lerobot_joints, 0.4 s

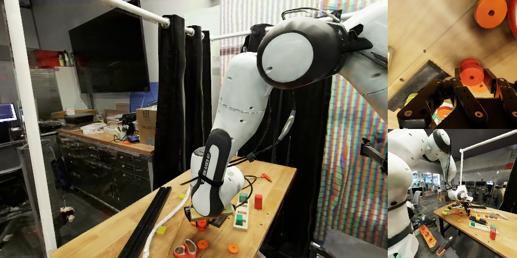R joints 26 39 -18 -127 8 175 38, 574 37 28, 19 -13 -97, 55 84 0, 36. Camera 108 480 561, 72 -65 -22, -68 -73 -5
{"j1.pos": 25.7, "j2.pos": 39.5, "j3.pos": -17.7, "j4.pos": -127.1, "j5.pos": 7.5, "j6.pos": 175.1, "j7.pos": 38.3, "grip.pos": 44}

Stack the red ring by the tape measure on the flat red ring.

{"j1.pos": 25.6, "j2.pos": 38.9, "j3.pos": -17.6, "j4.pos": -127.7, "j5.pos": 7.5, "j6.pos": 175.2, "j7.pos": 38.1, "grip.pos": 25}
